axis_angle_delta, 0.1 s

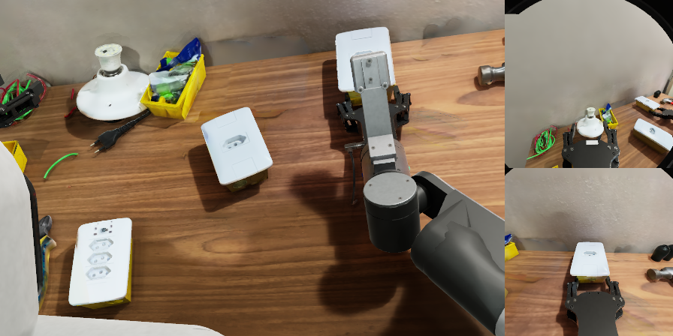R 566 -154 23, 93 13 -34, 14 -99 0, 63. L 465 319 195, 93 -26 -26, -27 -96 1, 70. Camera -3 -202 704, 53 26 -81, 14 -97 -22

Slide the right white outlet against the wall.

right position: 0.4 0.1 -0.2; rotation: 0.01 -0.09 -1.00 0.4; gripper: 6.1
